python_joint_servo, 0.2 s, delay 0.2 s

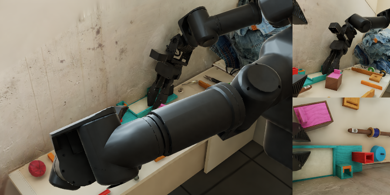R joints -78 -26 96 -82 -47 35 37, 490 47 29, -1 50 -87, 100 0 -1, 21. L joints 63 98 22 -94 -35 -36 51, 378 254 151, 51 -86 -4, -12 -3 -99, 99. Camera -318 775 904, 60 -51 -61, -65 -76 0
right.servo_j([-1.354, -0.459, 1.682, -1.434, -0.826, 0.618, 0.653])
right.gripper.move(0.021)
left.servo_j([1.105, 1.712, 0.383, -1.648, -0.616, -0.633, 0.887])
left.gripper.move(0.099)

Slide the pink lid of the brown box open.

right.servo_j([-1.433, -0.521, 1.657, -1.542, -0.871, 0.697, 0.675])
left.servo_j([1.081, 1.707, 0.357, -1.747, -0.326, -0.635, 0.572])
left.gripper.move(0.092)
